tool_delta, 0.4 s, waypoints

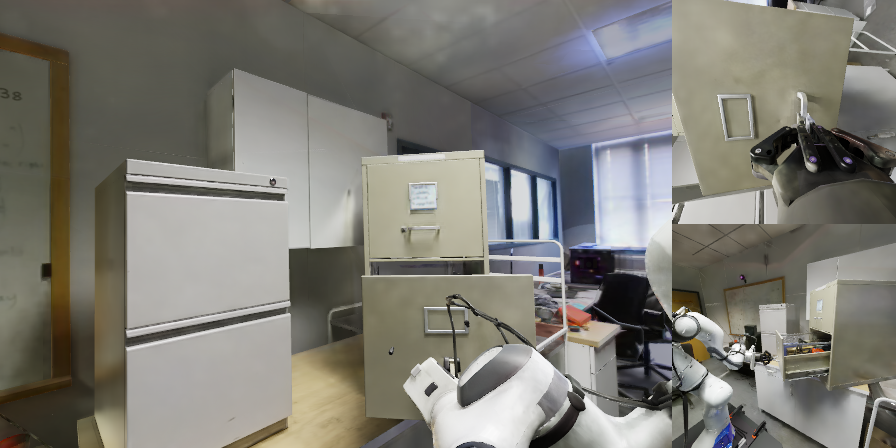R 225 307 671, 23 17 96, -4 99 -17, 12. Camera 526, 0 -3 100, 100 3 0

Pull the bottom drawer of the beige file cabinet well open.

R504504477500498498494
